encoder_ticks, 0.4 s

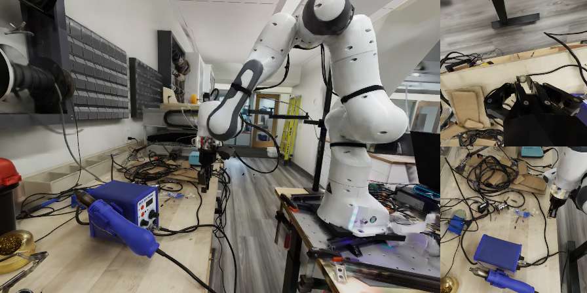R joints -1 15 -10 -139 9 156 -8, 482 -103 57, 1 1 -100, 19 98 1, 26. Camera 417 566 361, 2 -98 -19, -100 -3 5
2038,2220,1931,463,2151,3821,1957,26

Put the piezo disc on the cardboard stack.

1981,2224,1902,538,2140,3735,1875,0
